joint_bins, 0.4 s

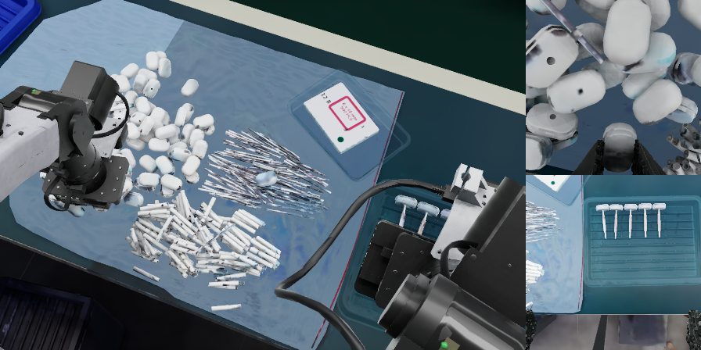R joints -14 77 100 -85 -6 -12, 273 -228 312, 48 -1 -88, -2 -100 1, 94. L joints 6 97 63 -55 0 -8, 293 210 48, 1 0 -100, 22 -97 0, 20. Camera 66 -131 890, 38 15 -91, 37 -93 0

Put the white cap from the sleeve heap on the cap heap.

128 128 128 128 128 128 255 127 128 128 128 126 128 46
